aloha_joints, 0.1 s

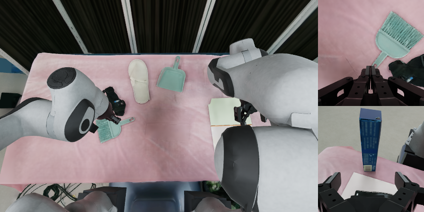R joints 35 20 -43 -121 -15 89 105, 359 -390 189, -74 -33 -58, -41 91 0, 85. L joints -26 -26 20 -162 1 138 158, 354 181 183, 1 -14 -99, 52 84 -11, 1. Camera 147 -9 856, 38 1 -93, 5 -100 1
[-0.456, -0.461, 0.355, -2.822, 0.025, 2.414, 2.756, 0.02, 0.614, 0.350, -0.749, -2.108, -0.265, 1.553, 1.836, 0.99]

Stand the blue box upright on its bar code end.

[-0.456, -0.461, 0.355, -2.822, 0.025, 2.414, 2.756, 0.00, 0.620, 0.348, -0.750, -2.099, -0.267, 1.527, 1.843, 1.00]
